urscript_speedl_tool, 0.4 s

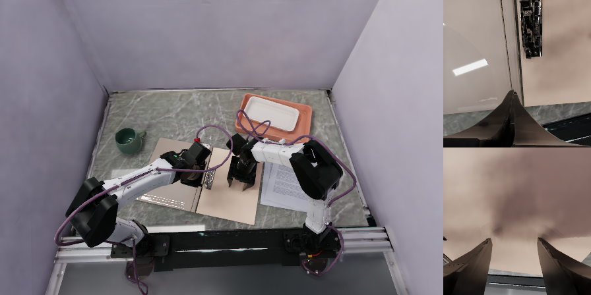R 71 938 411, -15 99 2, 97 15 -21, 55. L -91 867 391, 15 91 38, 96 -4 -28, 0. Camera 957, 1 85 53, 100 -1 0

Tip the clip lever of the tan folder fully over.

speedl(in_tool([0.002, 0.002, 0.000, 0.00, 0.00, 0.00]), a=5) # right
rq_move(89) # right
speedl(in_tool([-0.010, 0.037, 0.023, 0.01, -0.01, 0.00]), a=5) # left
rq_move(255) # left
